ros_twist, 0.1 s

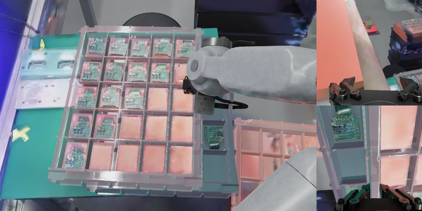R 512 -276 61, 40 0 -92, 9 99 5, 20. L 416 321 545, 77 -25 -59, -29 -96 2, 89. Camera 7 -195 902, 48 3 -87, 0 -100 -3

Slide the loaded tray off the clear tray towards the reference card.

right_twist: {linear: {x: -0.001, y: 0.062, z: -0.002}, angular: {x: 0.00, y: 0.00, z: 0.00}}
right_gripper: {position: 0.000}
left_twist: {linear: {x: 0.000, y: 0.000, z: 0.000}, angular: {x: 0.00, y: 0.00, z: 0.00}}
left_gripper: {position: 0.089}
